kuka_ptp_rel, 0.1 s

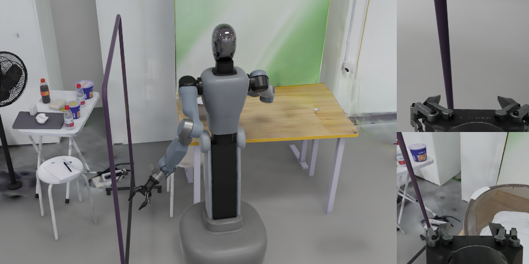R joints -12 67 -41 127 95 -34 80, 433 107 228, 69 40 -60, 50 -87 0, 72. L joints 138 -85 -52 -101 -94 -40 -41, -326 572 -50, -41 71 -57, 86 50 0, 102. Camera -2485 587 1732, 84 -15 -52, -17 -98 0

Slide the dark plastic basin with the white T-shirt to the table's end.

END
